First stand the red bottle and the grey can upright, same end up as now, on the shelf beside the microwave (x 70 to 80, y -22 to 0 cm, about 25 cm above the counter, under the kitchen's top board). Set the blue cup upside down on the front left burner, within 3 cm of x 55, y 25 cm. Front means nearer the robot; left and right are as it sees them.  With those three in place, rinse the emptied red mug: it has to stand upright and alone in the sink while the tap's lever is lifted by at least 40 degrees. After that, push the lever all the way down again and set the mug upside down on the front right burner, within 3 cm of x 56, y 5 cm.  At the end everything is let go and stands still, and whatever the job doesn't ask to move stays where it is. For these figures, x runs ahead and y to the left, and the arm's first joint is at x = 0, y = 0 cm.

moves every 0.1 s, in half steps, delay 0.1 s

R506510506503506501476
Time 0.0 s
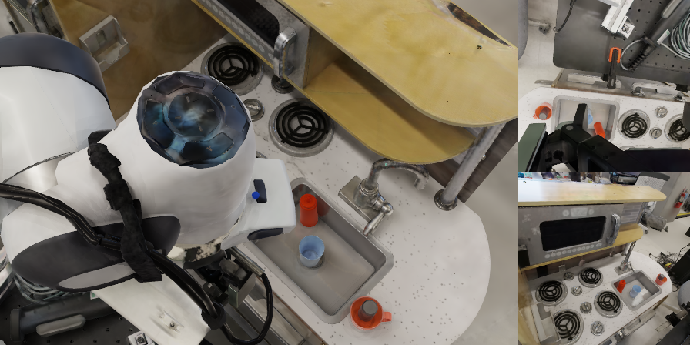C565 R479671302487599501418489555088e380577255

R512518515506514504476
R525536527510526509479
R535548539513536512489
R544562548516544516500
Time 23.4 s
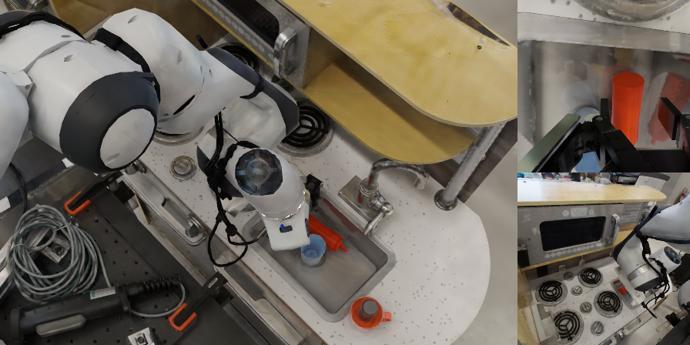C565 R520791364524595518556471578050e448642341

hold
R501512504500500500494
R505522507501500502494
R507532508
R510542509
R509540507
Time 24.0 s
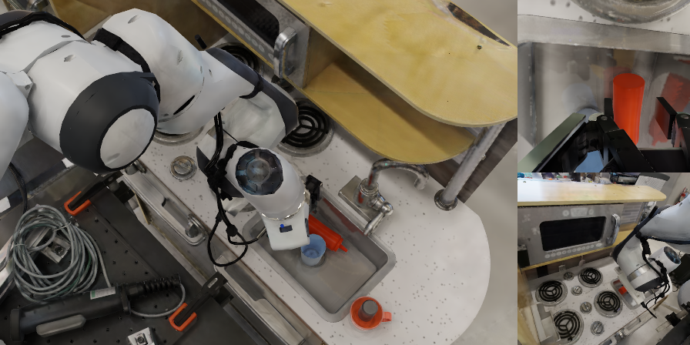C565 R520792364523596518556472578044e448642341

R514542510
R517542513
R520542514
R520542514
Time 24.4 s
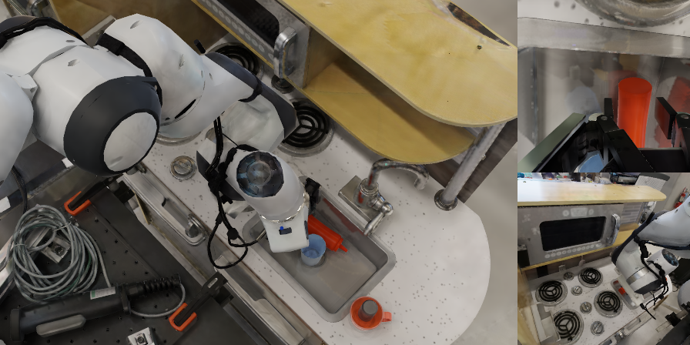C565 R520795364523596517556472578044e448645341

R520542514500498500500
R521542512
R521540512
R520534508
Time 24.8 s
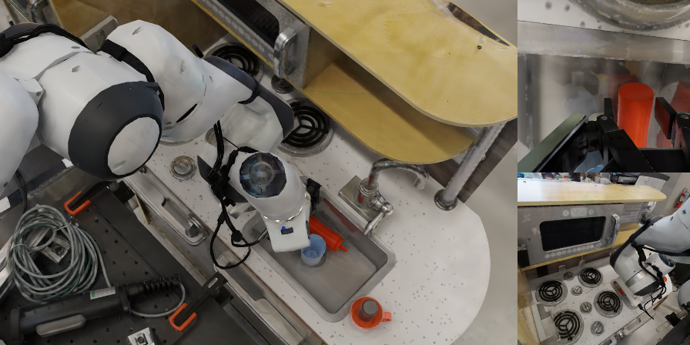C565 R521798365522596517556473578044e448648342

R518528509
R517522507
R515520507
R515520507
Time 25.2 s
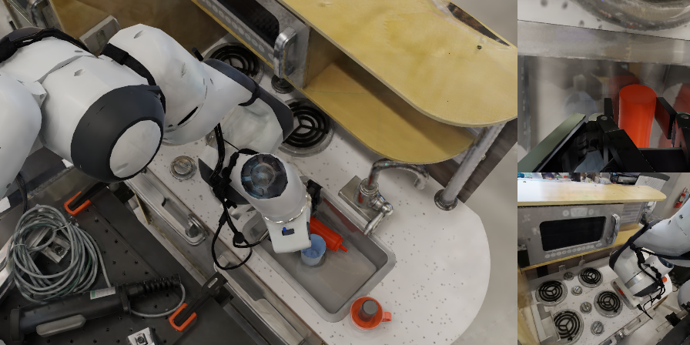C565 R521799365522596517556473578044e448650342

R515520507
R513518506
R510514503
R505508502
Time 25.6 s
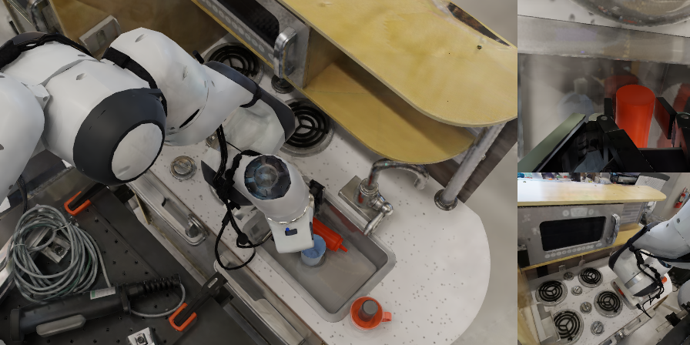C565 R523801366522596518556473578044e448651342

R503502501
hold
R498496501
R498496501
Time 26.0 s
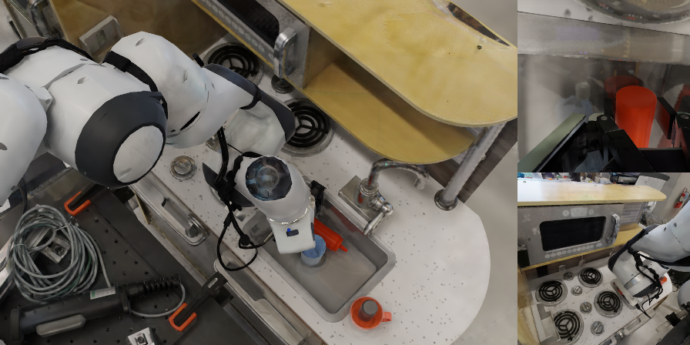C565 R523802366523596518555472579044e448653342

R497496499
R497496499
R497496499
R497496499
R497496499
R497496499
R497496499
R497496499
R497496499
R497496499
R497496499
R497498497
R497498497
R497500497
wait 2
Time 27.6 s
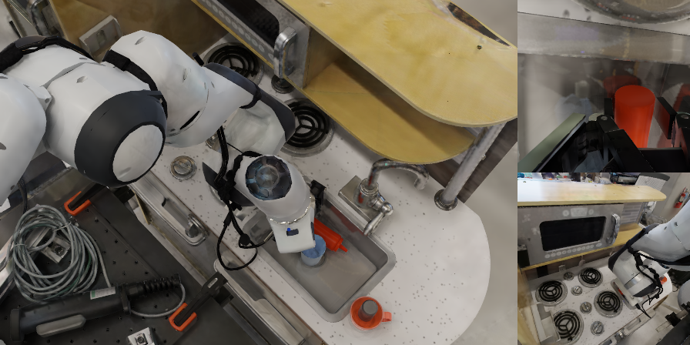C565 R523802366523596518556472578044e448653342

hold
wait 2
R501500502500500500460
R501500502500500500460
R500500500500500500460
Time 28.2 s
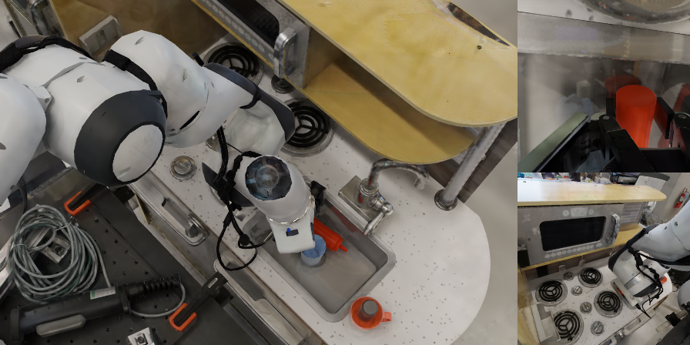C565 R523802366523596518556472578034e448652342

R500500500500500500466
R500500500500500500467
R500500500500500500468
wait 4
R493482498
R488462496
R482424498498500501490
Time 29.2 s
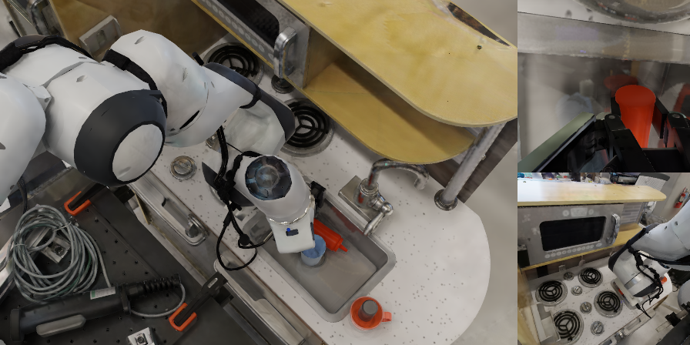C565 R522801366522596517556473578033e448650342

R481392500
R474364505494500502490
R466348506492502503490
R441376514491502505490
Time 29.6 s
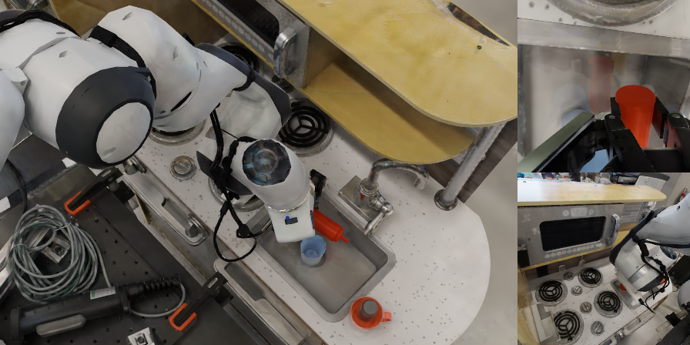C565 R522785368523596516556473579033e444638343

R418410525492502507490
R408444528490502508490
R407472531490502508490
R412486533489502506490
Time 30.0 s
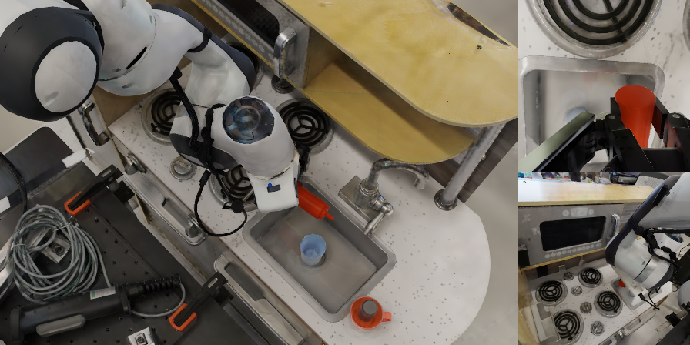C565 R510774373519597513557478579033e432626346

R418494537489502506490
R448494527492502503490
R455494529494502502490
R459496529494500502490
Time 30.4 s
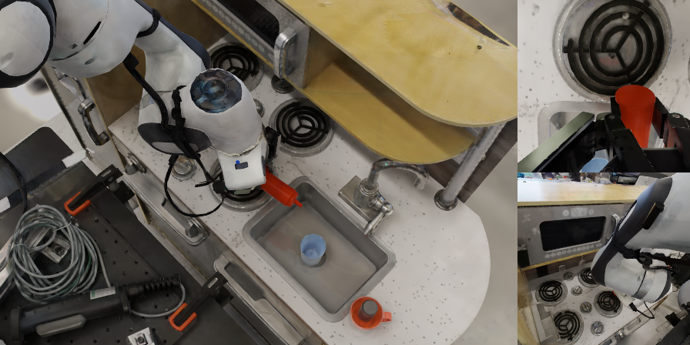C565 R497774379517598509558483579033e422625350

R459498529495500504490
R466496529
R476506523
R490514519
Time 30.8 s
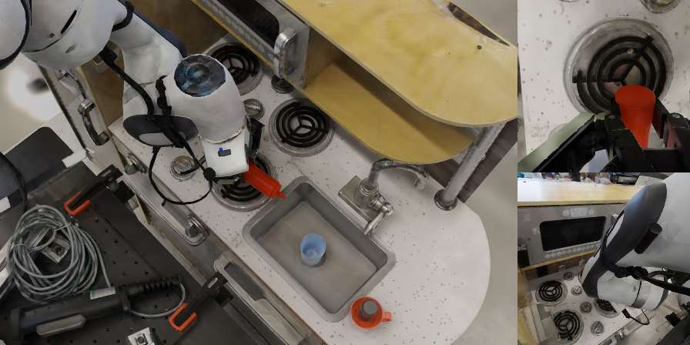C565 R490774383515599507559485580033e416624352

R498520513
R504524511
R505526513
R508530516
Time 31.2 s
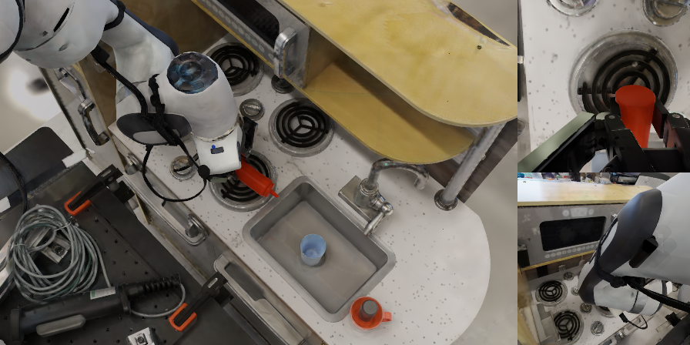C565 R488775383514599506559487580033e415625353

R510530518
R516532520
R518528521
R520522521
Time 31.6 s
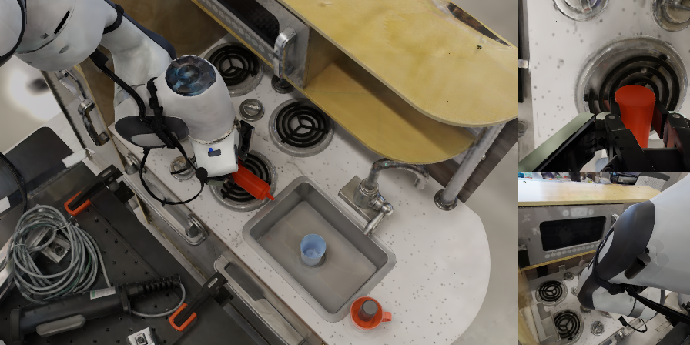C565 R486778382514599505559488580033e415626353

R523518522
R523514522
R523512522
R522512520
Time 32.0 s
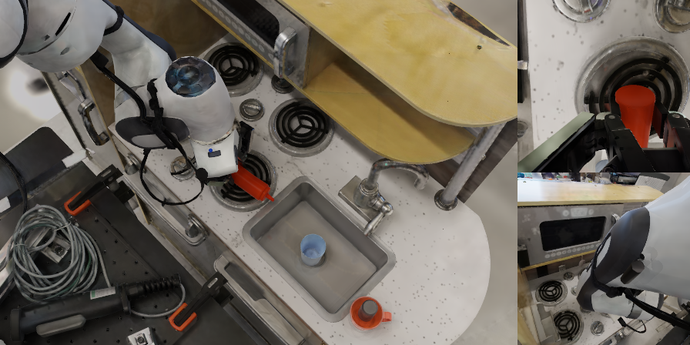C565 R487779383514599505559488580033e415628354

R521512516
R516510509
R508506506
R503502503
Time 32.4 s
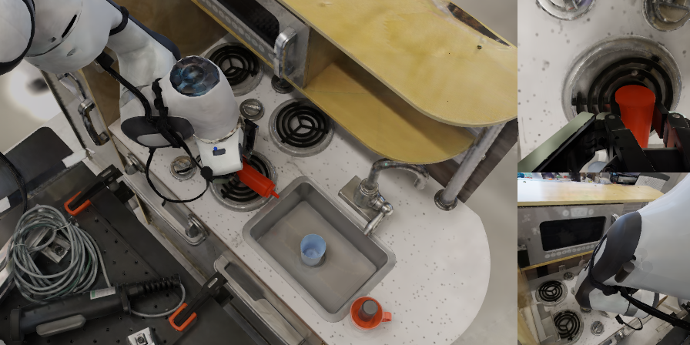C565 R489780385515599506558486580033e416630354

hold
R496500499
R495500498
R495500498
R495500498498502501522
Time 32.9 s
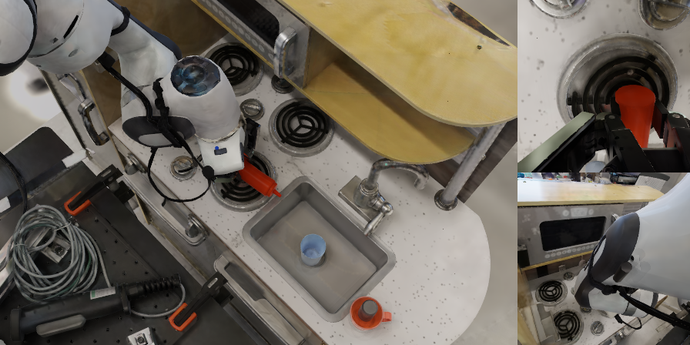C565 R490780385516599507558485580033e416630354

R495500498498500501522
R495500498498500501522
R496498499498500501515
R500494500502500506506
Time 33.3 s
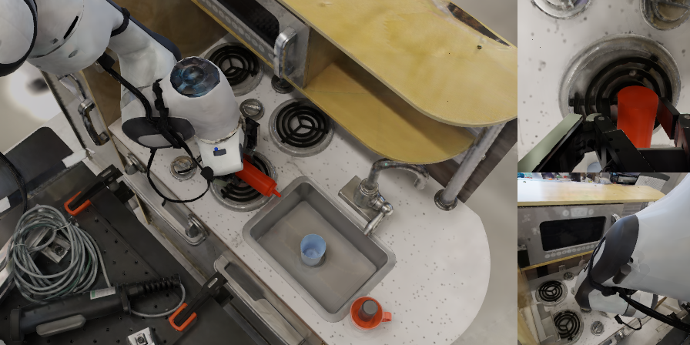C565 R489781385516599506559486580055e416630354

R504494499504500511500
R511492494508500523500
R516490492513498530500
R525486491518496538500
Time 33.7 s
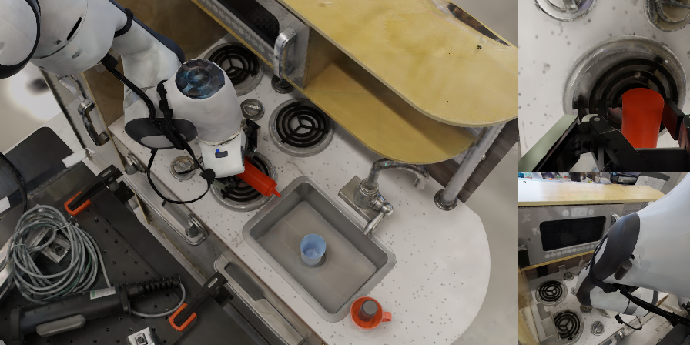C565 R489782384510599507561489579054e420630353

R527482493522496543500
R524480496524494545500
R521478499523494543500
R513480502520494533500
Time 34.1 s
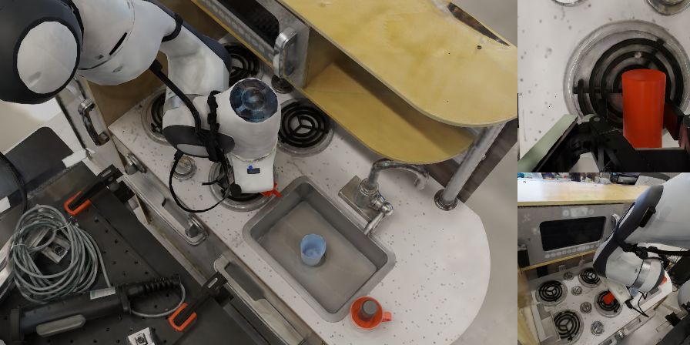C565 R493782381489598515563495578054e432629348

R510484503517492530500
R504488501515492531500
R503490501513492525500
R508494497512492521500
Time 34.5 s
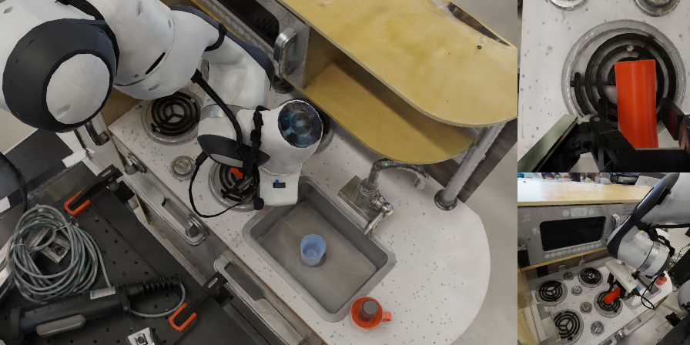C565 R495780381475594523564498577054e440629343

R511498494509492518500
R509498497507492514500
R518496502505492509500
R518496502504492505500
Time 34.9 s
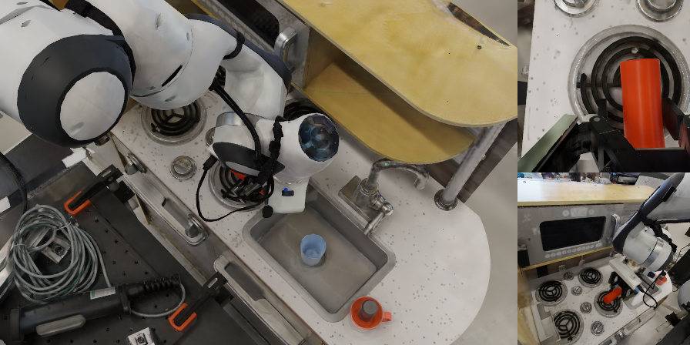C565 R495781380469591525563500577054e444630341

R512496504503492503500
R508496506503492503500
R506494506503492503500
R509494507503494501500
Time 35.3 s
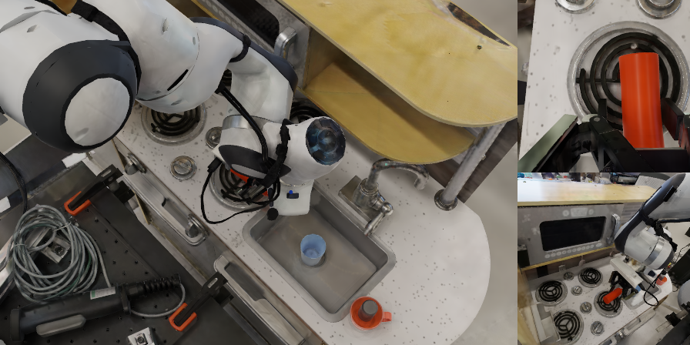C565 R495781379467591525562501579054e445630340

R510496509
R510496511
R508496512
R507496513
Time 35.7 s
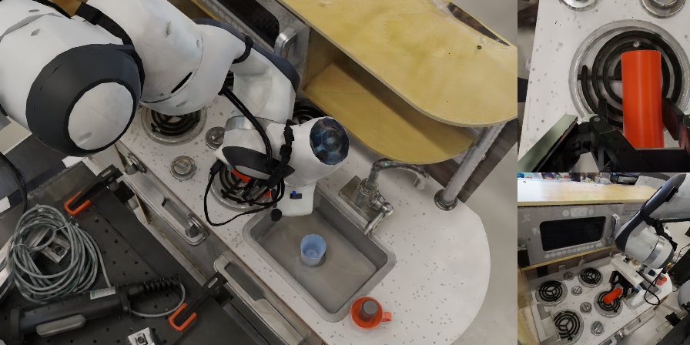C565 R495781379466591525560501580054e446630340

R507496513
R507496513
R507496513502502499460
R507496513502502499460
R507496513502502499460
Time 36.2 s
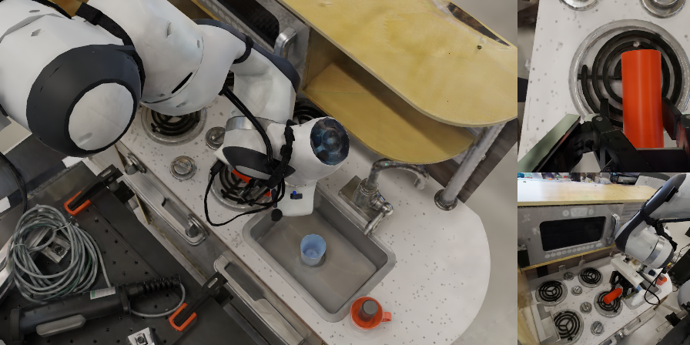C565 R495781379466591525560501580041e446630340

R507496513502502499460
R507496513502502499467
R507496513502502499468
R507496513502502499468
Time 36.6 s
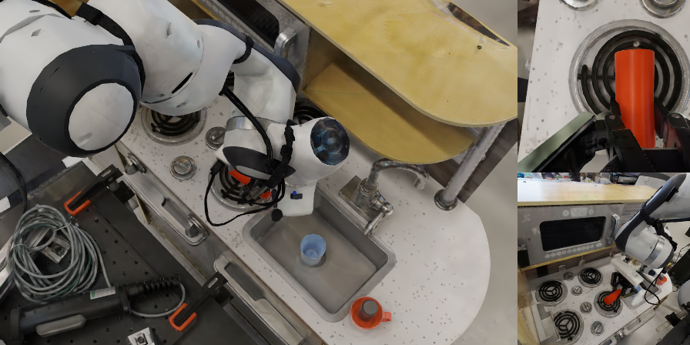C565 R495781379466591525560501580032e446630339

R507496513502502499468
R507496513
R507496513
R507496513
R507496513
R497466497508498497490
R487438481513494493490
R483408470519486487490
R478382457525482481490
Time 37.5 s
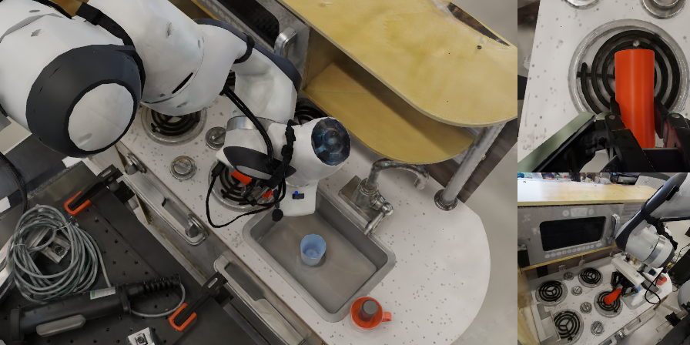C565 R497777380467591527557496582032e446627338

R470380445527478474490
R458394430526474472490
R452412424525472468490
R451426422525472468490
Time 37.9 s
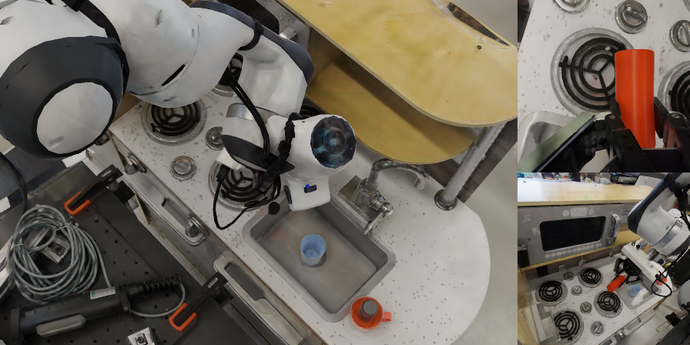C565 R502761381476588540543473586032e445615332

R452432424522472467490
R454434423520470466490
R456436424516470462490
R455436427516472461490
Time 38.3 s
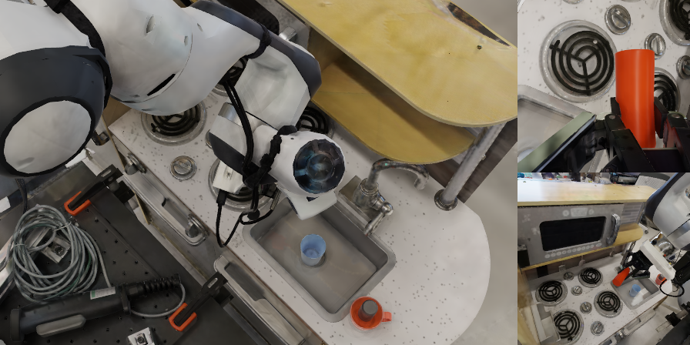C565 R504750379485584551523452585032e444605324

R454440429513472459490
R454442429511472460490
R454446429509472459490
R454450429508474457490
